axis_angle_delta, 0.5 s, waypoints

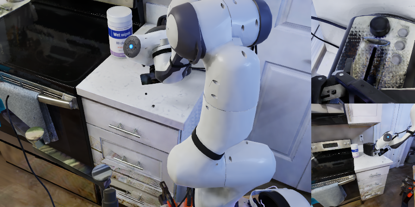R 626 8 91, 61 -49 -62, 36 87 -33, 88. Camera -460 228 840, 74 -11 -66, -14 -99 1

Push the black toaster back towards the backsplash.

position: 3.6 -2.9 2.7; rotation: -0.70 -0.61 -0.36 1.4
